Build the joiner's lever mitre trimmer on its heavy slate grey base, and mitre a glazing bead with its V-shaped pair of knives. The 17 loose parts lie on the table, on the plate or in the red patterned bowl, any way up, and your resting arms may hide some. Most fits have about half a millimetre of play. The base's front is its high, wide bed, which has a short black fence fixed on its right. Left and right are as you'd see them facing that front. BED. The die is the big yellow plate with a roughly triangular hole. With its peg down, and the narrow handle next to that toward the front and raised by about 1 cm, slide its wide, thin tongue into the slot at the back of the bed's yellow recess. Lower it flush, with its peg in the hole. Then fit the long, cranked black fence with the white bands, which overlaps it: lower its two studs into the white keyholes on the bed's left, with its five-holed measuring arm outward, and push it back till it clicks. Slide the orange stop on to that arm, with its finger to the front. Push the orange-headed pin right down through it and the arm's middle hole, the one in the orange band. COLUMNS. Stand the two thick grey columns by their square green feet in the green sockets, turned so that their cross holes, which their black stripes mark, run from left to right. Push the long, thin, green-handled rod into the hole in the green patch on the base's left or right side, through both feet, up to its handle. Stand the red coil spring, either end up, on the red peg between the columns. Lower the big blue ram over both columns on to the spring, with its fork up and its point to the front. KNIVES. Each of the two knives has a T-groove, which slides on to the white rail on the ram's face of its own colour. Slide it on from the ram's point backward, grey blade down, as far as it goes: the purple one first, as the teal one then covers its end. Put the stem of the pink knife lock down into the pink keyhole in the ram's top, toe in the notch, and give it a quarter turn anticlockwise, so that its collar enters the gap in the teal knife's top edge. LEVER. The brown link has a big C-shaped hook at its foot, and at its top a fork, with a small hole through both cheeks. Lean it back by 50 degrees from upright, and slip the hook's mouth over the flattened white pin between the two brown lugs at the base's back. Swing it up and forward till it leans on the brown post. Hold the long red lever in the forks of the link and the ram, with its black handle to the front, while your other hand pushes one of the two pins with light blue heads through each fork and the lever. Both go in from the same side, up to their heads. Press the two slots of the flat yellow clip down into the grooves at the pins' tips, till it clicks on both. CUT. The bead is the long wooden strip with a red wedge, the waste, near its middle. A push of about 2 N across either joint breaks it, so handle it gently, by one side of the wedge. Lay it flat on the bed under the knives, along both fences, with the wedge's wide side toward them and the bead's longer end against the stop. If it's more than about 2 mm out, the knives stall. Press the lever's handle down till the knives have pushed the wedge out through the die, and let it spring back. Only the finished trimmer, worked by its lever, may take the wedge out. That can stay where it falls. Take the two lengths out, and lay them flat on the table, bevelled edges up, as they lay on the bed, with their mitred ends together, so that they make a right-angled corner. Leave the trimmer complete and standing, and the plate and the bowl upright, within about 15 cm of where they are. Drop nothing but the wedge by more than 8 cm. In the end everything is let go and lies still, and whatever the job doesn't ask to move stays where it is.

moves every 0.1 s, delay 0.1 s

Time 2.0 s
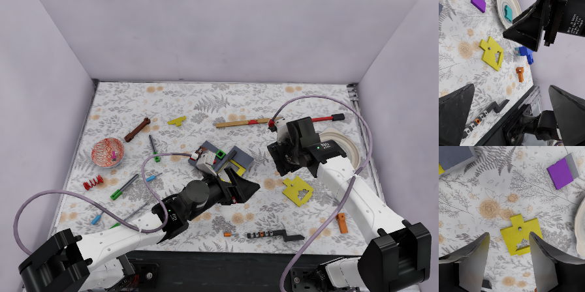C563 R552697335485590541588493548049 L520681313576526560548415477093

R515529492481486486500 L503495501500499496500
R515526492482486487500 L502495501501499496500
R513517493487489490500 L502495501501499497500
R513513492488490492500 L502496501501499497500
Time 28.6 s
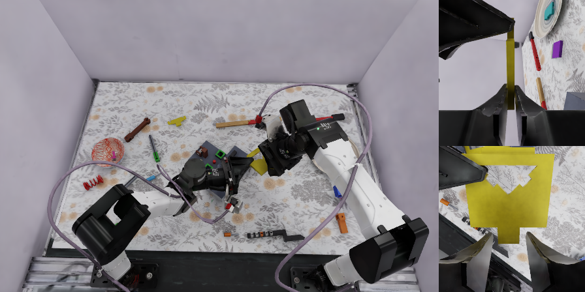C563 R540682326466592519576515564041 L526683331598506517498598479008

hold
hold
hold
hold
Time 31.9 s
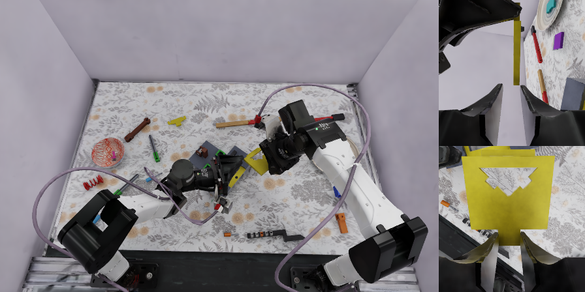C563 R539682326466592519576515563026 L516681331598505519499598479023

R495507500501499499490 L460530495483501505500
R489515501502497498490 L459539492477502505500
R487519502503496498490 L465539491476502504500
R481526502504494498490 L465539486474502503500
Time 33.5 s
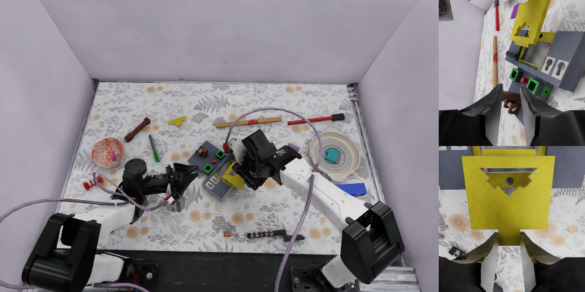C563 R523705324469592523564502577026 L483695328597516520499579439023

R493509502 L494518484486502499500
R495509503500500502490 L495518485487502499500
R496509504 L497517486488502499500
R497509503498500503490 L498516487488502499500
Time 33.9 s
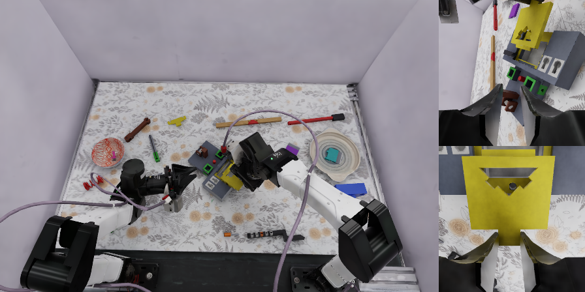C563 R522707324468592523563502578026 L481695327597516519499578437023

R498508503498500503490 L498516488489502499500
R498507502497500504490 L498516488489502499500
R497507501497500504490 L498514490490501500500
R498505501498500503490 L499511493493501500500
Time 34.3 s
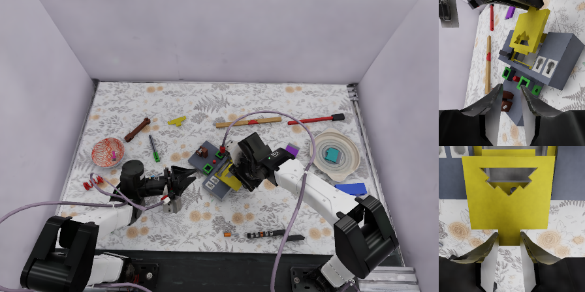C563 R521709324467592522563504578026 L481697325597517518499574433023

R499503502499501503490 L500508496495501500500
R499502501 L500505498
L500503500
hold
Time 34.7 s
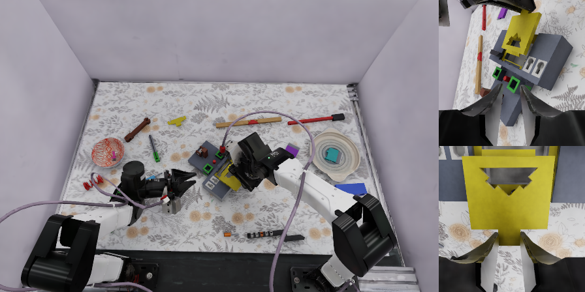C563 R521710324466592521563505578026 L481699323597518516499570429023

hold
hold
hold
hold
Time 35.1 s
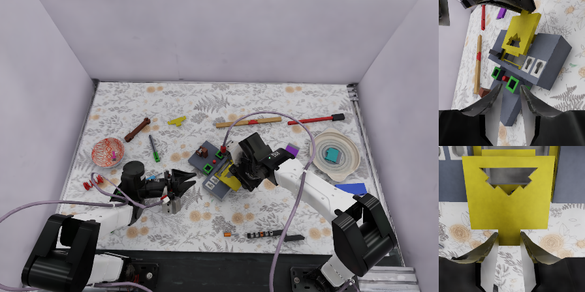C563 R521711324465592521563506577026 L481699323597518515499570429023

hold
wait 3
R502499501
R503499502500500499490
R503499502
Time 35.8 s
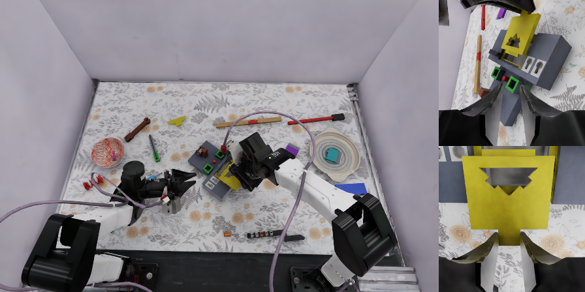C563 R521711325465591521563507577026 L481699323597518515499570429023

R503499502500500498490
R502500502
R502501501
R502503501
R502504501
R502504502
R502504503
R503504504
R503504505
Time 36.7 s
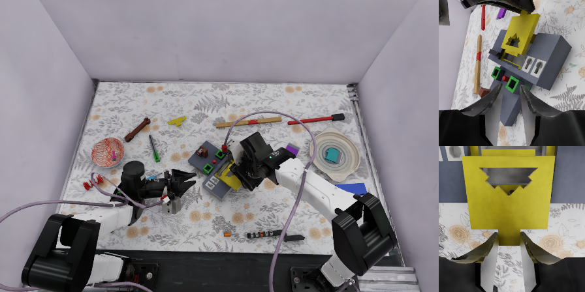C563 R521711325465591521564507577026 L481699323597518515499570429023

R501503504501499498490
R499502503502499497490
R499502503504499496490
R499502503505499496490
R499502504505499496490
R499503504505499495490
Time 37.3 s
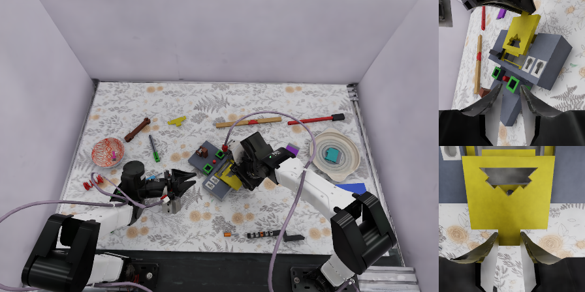C563 R522712325466592521564507576026 L481699324597518516499570429023

R499502504505499495490
R498502504505499495490
R498503505504499496490
R497503505504499497490
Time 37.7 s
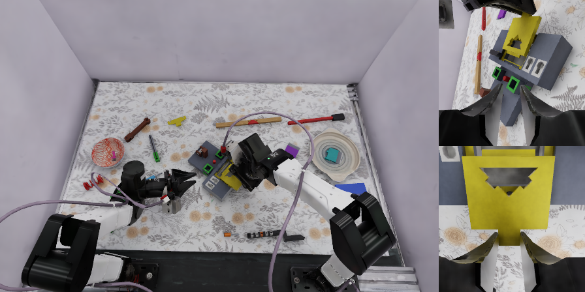C563 R521712326468592523564504577026 L481699324597518516499570429023

R496503505503499497490
R496503505503499497490
R495502505503499497490
R495501506503500497490
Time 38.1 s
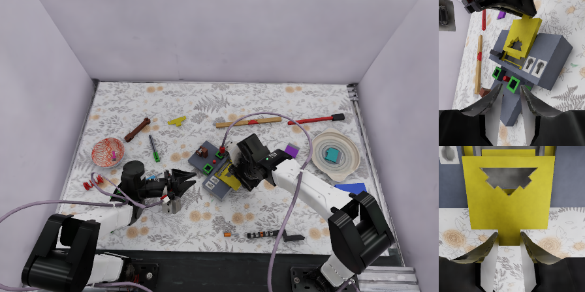C563 R521713326468592523564503577026 L481699324597518516499570429023

R495500506503500498490
R494500506502500498490
R495499506
R495499506
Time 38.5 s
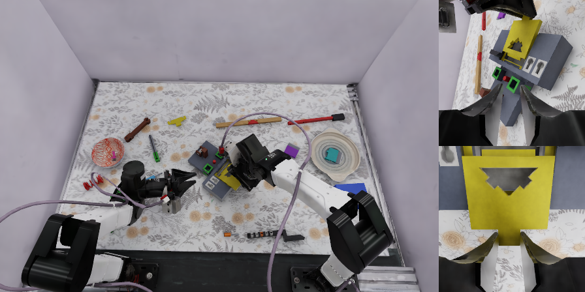C563 R520713326468592524564502577026 L481699324597518516499570429023

R496499505
R496499505
R496499505
R496499505
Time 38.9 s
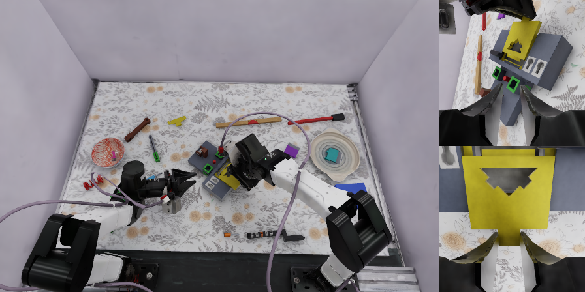C563 R520713327468592524564502577026 L481699324597518516499570429023

R498499504
R500499502
R501499500
R502499500
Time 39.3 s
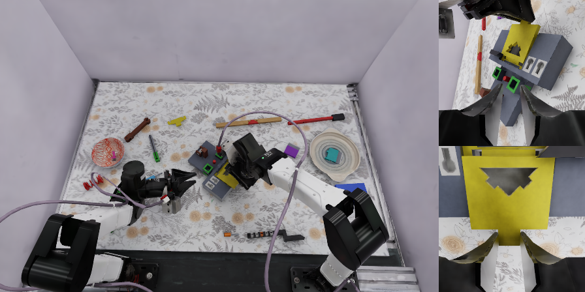C563 R519713328469592525563501577026 L481699324597518516499570429023

R502499500
R502498500
R501499500
hold
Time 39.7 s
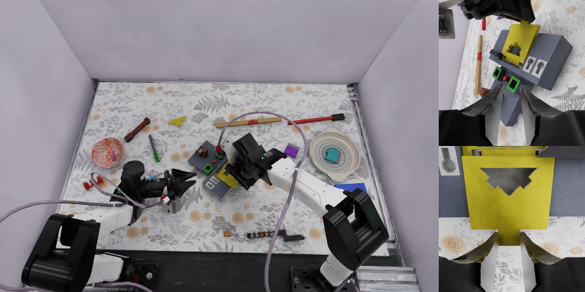C563 R519713328470592525563500577026 L481699324597518516499570429023

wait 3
R500498501501500500490
R499496502502499501490
R498495503
R498493503502499501490
R497492504503499502490
R496491505504499502490
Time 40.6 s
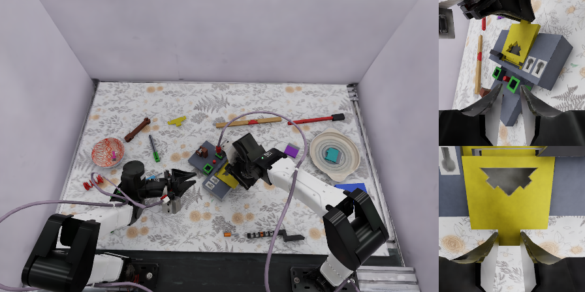C563 R519713327470592525563500577026 L481699324597518516499570429023

R496492505504499502490
R495492505503499502490
R495492506503499503490
R494492506503499503490
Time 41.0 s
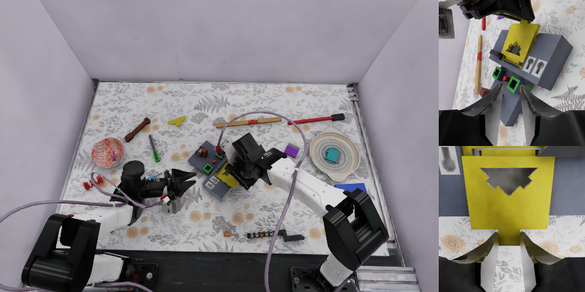C563 R519713327470592525563500577026 L481699324597518516499570429023

R494493506503499503490
R494493507503499503490
R493494507503499503490
R493494507503499503490
R494496506503499502490
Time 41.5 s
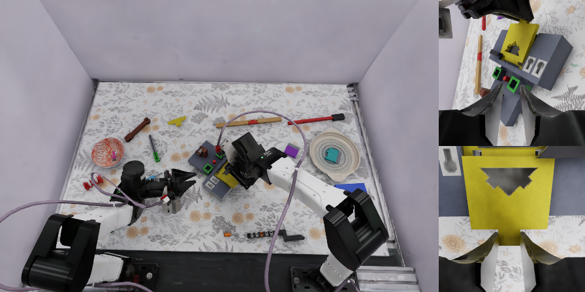C563 R519712328470592525563500577026 L481699324597518516499570429023

R495498505
R496500504502499501490
R497501504
R497503503501499501490
R498504502500499500490
R497504503
R497504503
R496503504
R495502504
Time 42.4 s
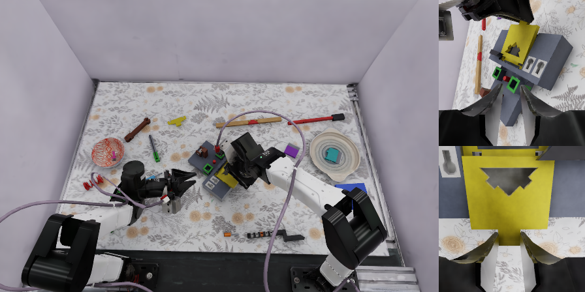C563 R518713328471592525563499577026 L481699324597518516499570429023

R493502505
R492501506
R492500506501500502490
R492499506502499503490
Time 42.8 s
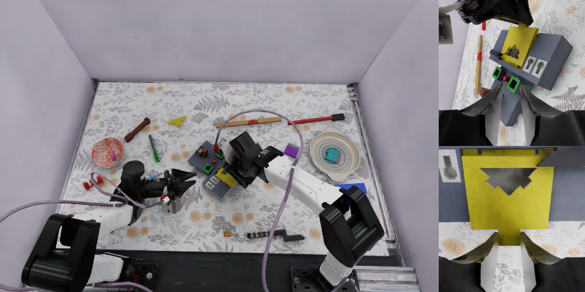C563 R517713329471592525563499578026 L481699324597518516499570429023

R493498506502499503490
R491497507503499504490
R490496508503499504490
R489496510504499505490
R487495511505499506490
R487494511505499506490
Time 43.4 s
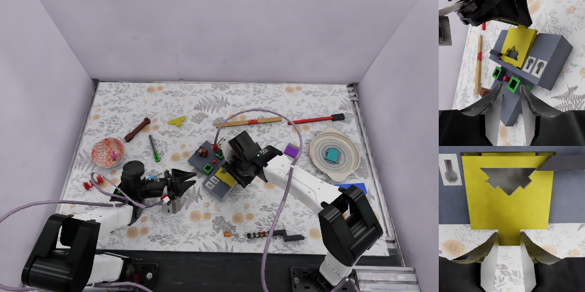C563 R517713329471592525563499578026 L481699324597518516499570429023

R486493513506499506490
R484493514506499507490
R484493514506499507490
R484493514506499507490
R485492514506499507490
R485493513506499507490
R485492513506498507490
R487492512506498506490
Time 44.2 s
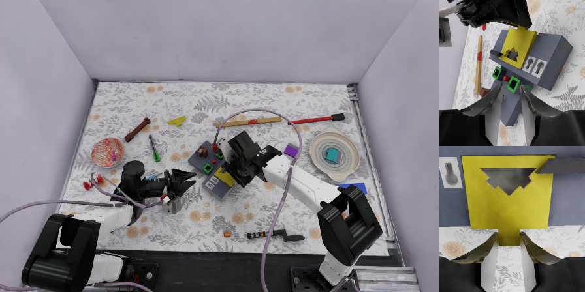C563 R516713330470592525563499577026 L481699324597518516499570429023

R487492512506499506490
R488492512506499506490
R500500500500500500490
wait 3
R500501501501500502490
R500502502502500503490
R500503502503500504490
R499504502504500505490
R498505502505499506490
R498505502505499507490
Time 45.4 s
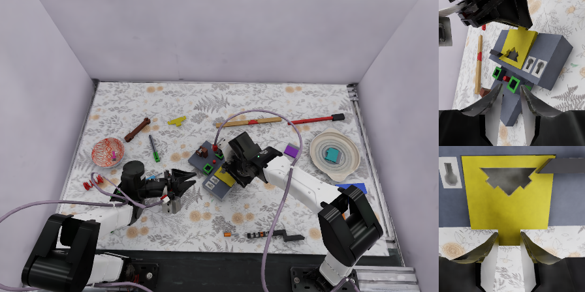C563 R516714330470592526563499577026 L481699324597518516499570429023

R497505502505499507490
R496505502505499507490
R496504502505498507490
R496503503506498508490
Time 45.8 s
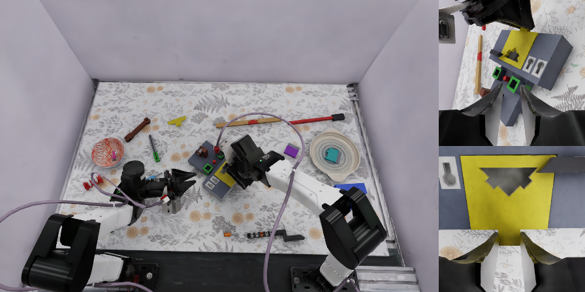C563 R516715329467590529563499577026 L481699324597518516499570429023

R496501503505499507490
R496501503504498506490
R496501503503499504490
R496501503503499504490
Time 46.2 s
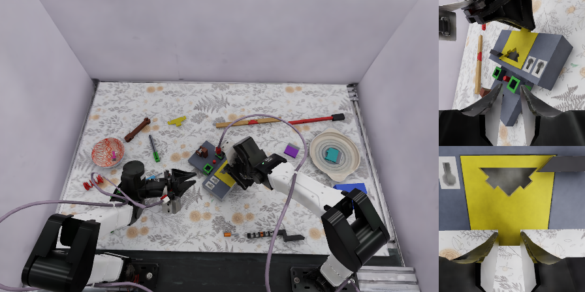C563 R516716329464588530563499577026 L481699324597518516499570429023

R496501502503498504490
R496501503503499504490
R496501503503499504490
R496501503503499504490
R497501501502499502517
R498500499500500500517
R498500499500500500516
R500502496
R499502496
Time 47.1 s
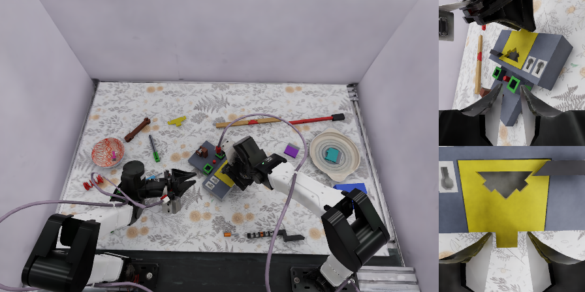C563 R516715331464588532564498577041 L481699324597518516499570429023

R500502496
R499502496
R499502496
R500502496
R500502496
R500502496
R500501496
R500501496
R500501496
R500502496
R500502496
R500502497
R500502497
R500502497
R500502497
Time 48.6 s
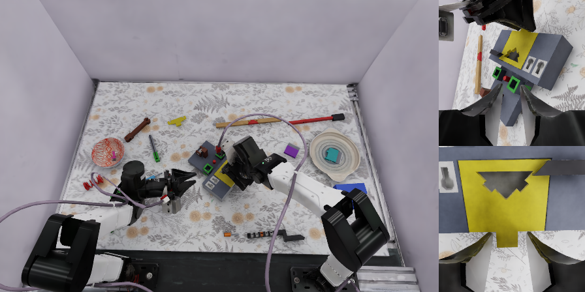C563 R516715331464588532564498577041 L481699324597518516499570429023

R500501497
R501501498
R501501498
R502501499
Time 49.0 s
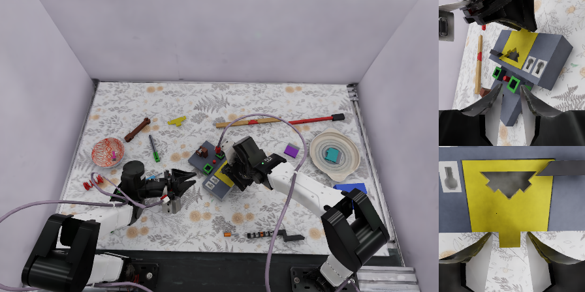C563 R516715330463588531564499577041 L481699324597518516499570429023

R502501500
R502501500
R502501500
R503496498 L501496501500499503500
R503492497500500500500 L503491503499499506500
R506486496 L505487501499499510500
R510481495 L507484498498499512500
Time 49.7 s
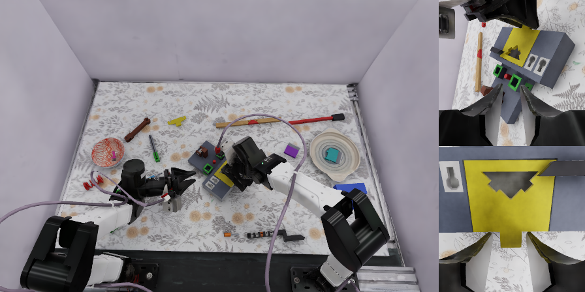C563 R515715330463588531563500577041 L480697325596520517498571429023

R513477493 L511492488496500516500
R516473492 L511500482493500518500
R518475492501500498500 L511506476492500522500
R520479491500499497500 L509507472492500525500
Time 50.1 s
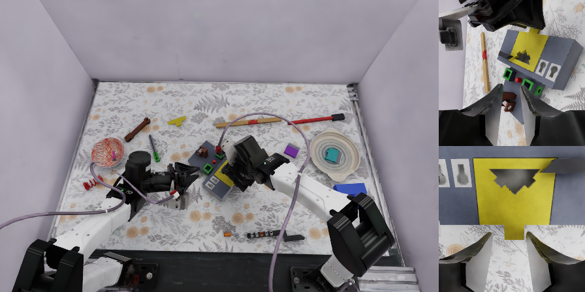C563 R515711328461587530563501578041 L485691325593531518489571431023

R523486489499497495500 L507509469494501528500
R526491488498495493500 L505511467496502530500
R530493487497493492500 L501514466497502530500
R534494486497492491500 L497515466499502531500
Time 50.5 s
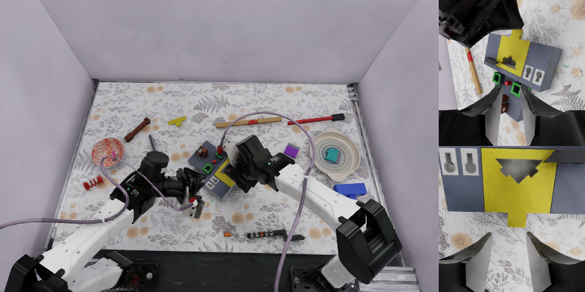C563 R518708326462588528560501580041 L490690317584552514471565430023

R538495482496490490500 L494513468502502530500
R540495479496488490500 L493510471504503530500
R545497473494484489500 L491507474507503528500
R550500467492482488500 L491505477508504528500
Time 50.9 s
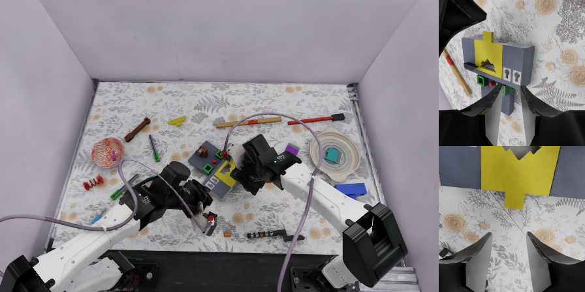C563 R524706323465591523554500584041 L491693307568573511451556434023

R554505460490480487500 L490505480510504527500
R556508454488478487500 L490504482510504525500
R547508458489481489500 L490504488508503520500
R546508456487480490500 L490503490509503519500
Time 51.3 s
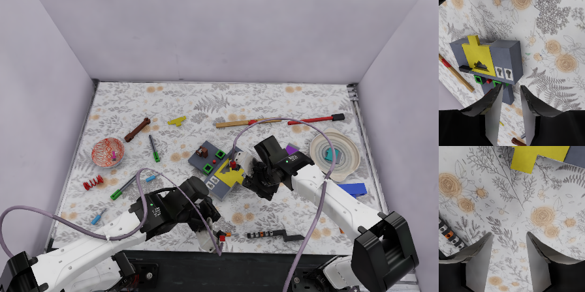C563 R534706316469594512539501592041 L491693301551585515435549443023

R545508454487479491500 L492501490511504519500
R541508457487482492500 L495500490510504516500
R542508453486481494500 L496499489511505517500
R541508451485480495500 L495498491513505518500
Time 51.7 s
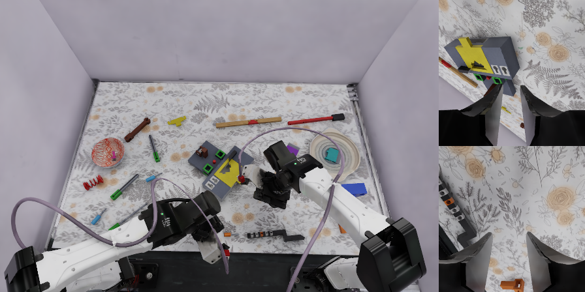C563 R542707308473596500524507597041 L491694297538590521425544451023

R536507456486483496500 L496497493511504515500
R534507454486484497500 L498497491513506516500
R531506455486484498500 L496496493515505516500
R531507453486484499500 L498495491517507518500
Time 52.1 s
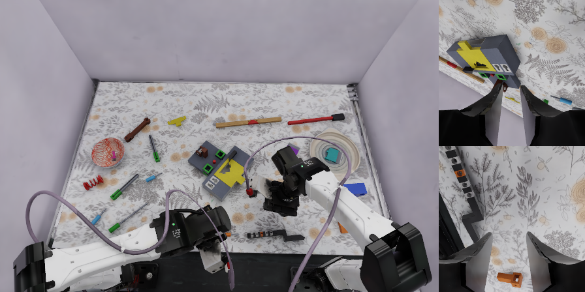C563 R549709301474596489510514599041 L492694294528592528416538461023

R529506454486485499500 L500495488518509519500
R525505458487487500500 L499495490520509519500
R522504461487489500500 L499495491521509519500
R520503464488491500500 L498496491520509518500
